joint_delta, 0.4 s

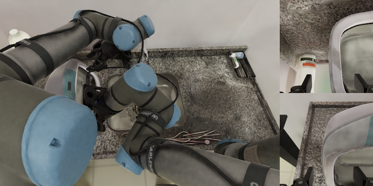R joints -34 -91 -133 -16 114 -30, 303 97 169, -6 64 -77, 100 5 -3, 66. L joints -114 -126 -76 -100 136 -310, 571 110 158, -6 79 -61, -100 -6 2, 69. Camera 97 -49 760, 46 -8 -89, -8 -100 5

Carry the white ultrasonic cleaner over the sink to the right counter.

R520462497547493513499 L516512449549506513501
